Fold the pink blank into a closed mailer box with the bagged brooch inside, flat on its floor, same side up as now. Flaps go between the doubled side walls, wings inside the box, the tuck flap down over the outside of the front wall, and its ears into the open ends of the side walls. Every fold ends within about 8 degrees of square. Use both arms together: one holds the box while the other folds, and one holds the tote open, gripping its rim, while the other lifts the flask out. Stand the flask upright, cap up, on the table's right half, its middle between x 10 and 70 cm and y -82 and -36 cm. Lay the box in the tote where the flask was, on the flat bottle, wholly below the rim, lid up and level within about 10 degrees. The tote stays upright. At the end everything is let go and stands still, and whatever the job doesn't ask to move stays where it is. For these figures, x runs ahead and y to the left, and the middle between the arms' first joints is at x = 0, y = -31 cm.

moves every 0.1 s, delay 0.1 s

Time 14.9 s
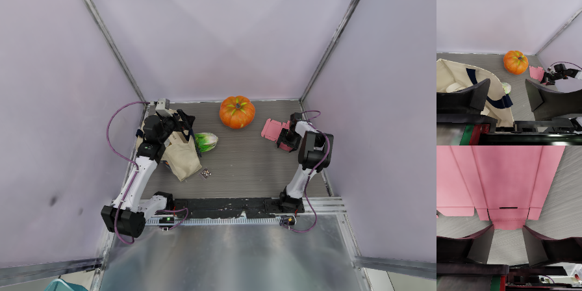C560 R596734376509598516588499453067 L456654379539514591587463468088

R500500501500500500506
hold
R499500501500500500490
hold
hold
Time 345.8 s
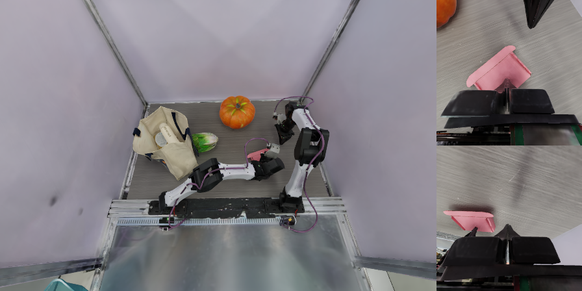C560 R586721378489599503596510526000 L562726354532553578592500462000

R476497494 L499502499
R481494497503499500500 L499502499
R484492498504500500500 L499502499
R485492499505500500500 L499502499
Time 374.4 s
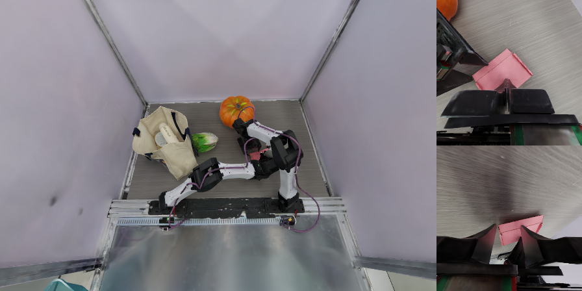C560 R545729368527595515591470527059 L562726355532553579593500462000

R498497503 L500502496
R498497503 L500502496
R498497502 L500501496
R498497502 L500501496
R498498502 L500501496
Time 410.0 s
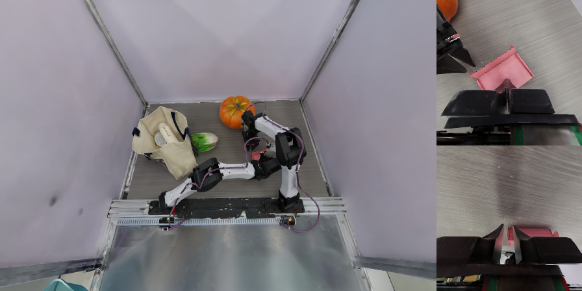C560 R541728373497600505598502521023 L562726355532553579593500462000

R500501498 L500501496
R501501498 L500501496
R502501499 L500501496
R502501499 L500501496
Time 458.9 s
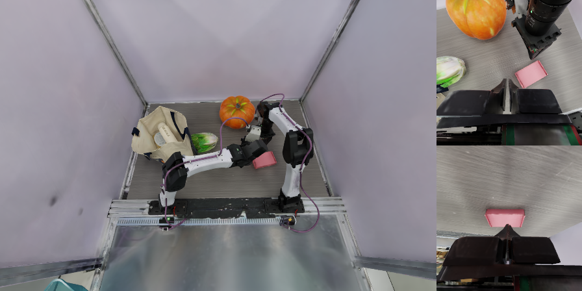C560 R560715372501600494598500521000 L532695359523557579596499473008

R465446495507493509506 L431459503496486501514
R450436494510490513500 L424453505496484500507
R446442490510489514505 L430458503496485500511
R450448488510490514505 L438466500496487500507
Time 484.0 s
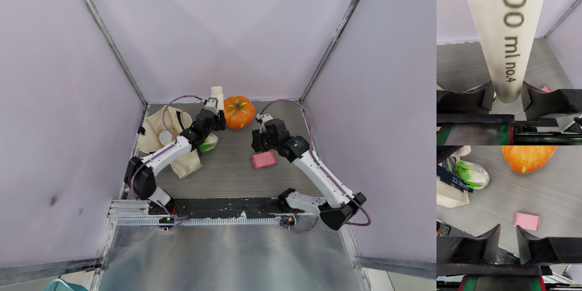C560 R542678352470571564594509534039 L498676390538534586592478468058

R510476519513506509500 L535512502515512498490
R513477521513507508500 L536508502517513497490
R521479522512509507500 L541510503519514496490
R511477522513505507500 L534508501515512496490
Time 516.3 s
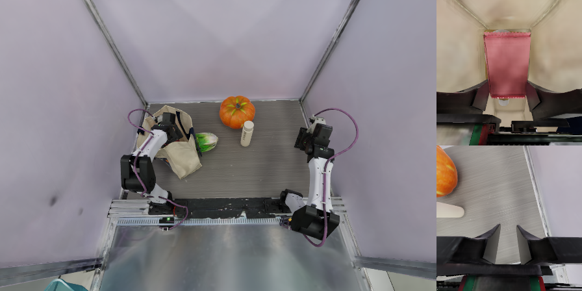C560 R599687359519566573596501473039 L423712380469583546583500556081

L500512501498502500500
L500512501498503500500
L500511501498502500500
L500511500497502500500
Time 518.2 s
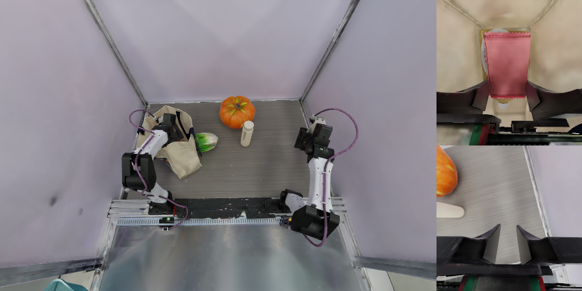C560 R599687359519566573596501473039 L423715381470584546585501553081

L499504497
L499503497499500500514
L500503497
L500503497499500500506
L499503495
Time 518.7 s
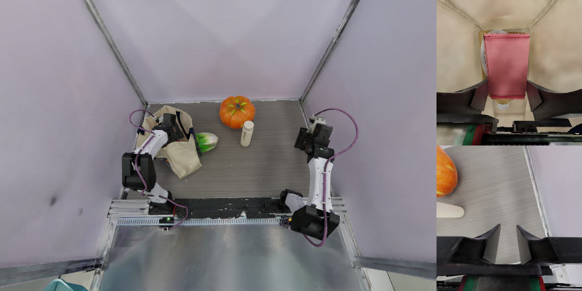C560 R599687359519566573596501473039 L423715381470583547585500553086

L501493495497499501500
L502484494496499502500
L504464493496499504500
L506444494498500506500
L505426496505499508500
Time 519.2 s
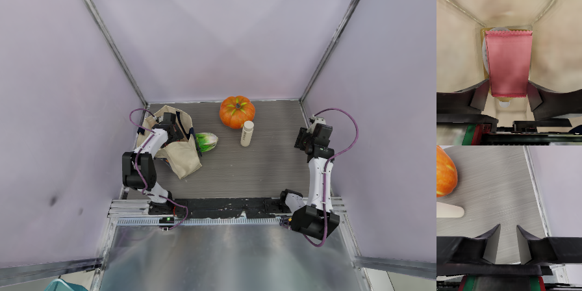C560 R599687359519566573596501473039 L423713380469585543585504553086

L505419495509499509500
L501417489510498508500
L498412489511498508500
L497430490510497505500
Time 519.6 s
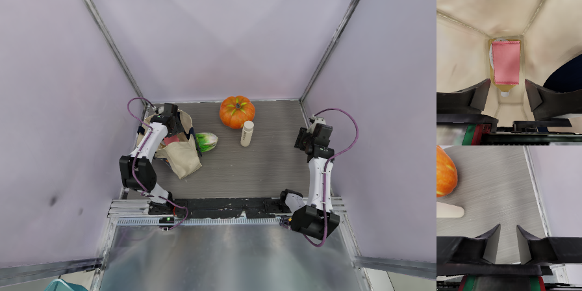C560 R599687359519566573596501473039 L425695382465581548585507552086

L497432489508498504500
L497432487505498503500
L498420489505498502500
L499416491505498502500
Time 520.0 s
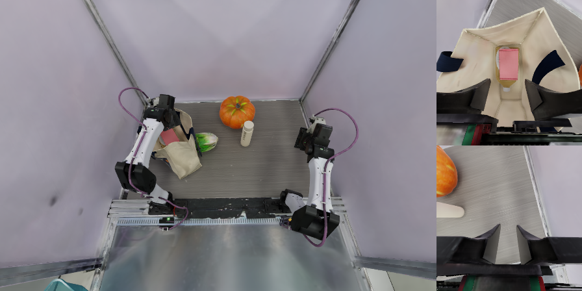C560 R599687359519566573596501473039 L425677382462576553585505553086

L499446487
L498474482497499502500
L498493480495499502500
L499493484498499501500
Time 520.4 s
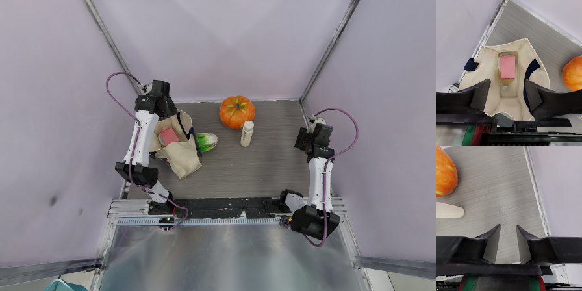C560 R599687359519566573596501473039 L425662383462574556585504553086

L500491489
L501489492
L501489493
L500488495503499500500
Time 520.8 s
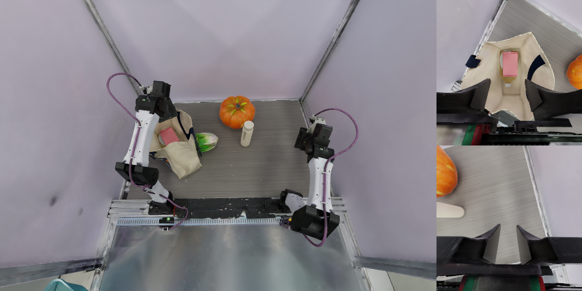C560 R599687359519566573596501473039 L424663380461576553585506553086

L499488497503499500500
L498490498503499500500
L499494498
L500498499
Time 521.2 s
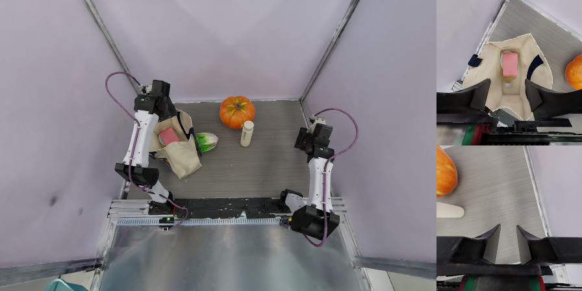C560 R599687359519566573596501473039 L425660380461574554584505554086

hold
hold
hold
hold
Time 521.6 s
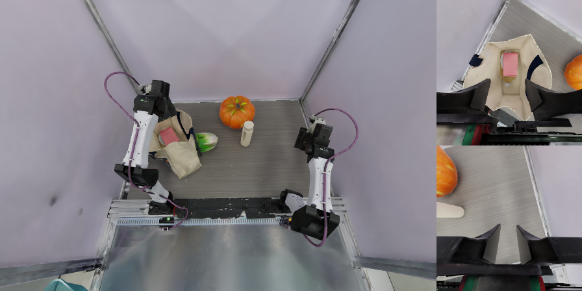C560 R599687359519566573596501473039 L424660380460574554584505554086

hold
hold
hold
hold
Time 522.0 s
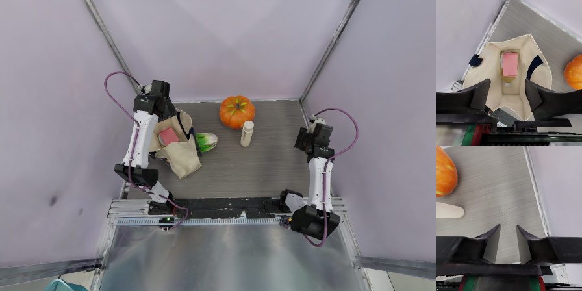C560 R599687359519566573596501473039 L424660380461574554584505554086

hold
hold
hold
hold
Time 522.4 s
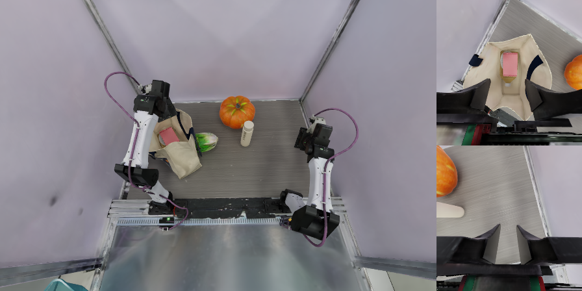C560 R599687359519566573596501473039 L424660380461574554584505554086

hold
hold
hold
hold
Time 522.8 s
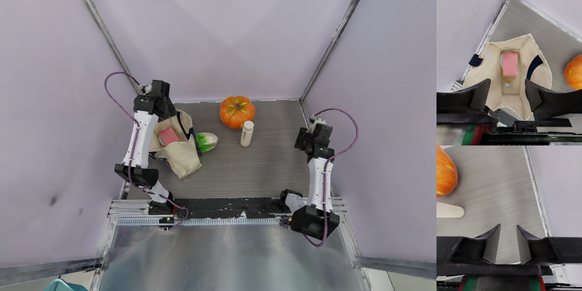C560 R599687359519566573596501473039 L425660380461574555584505554086

done
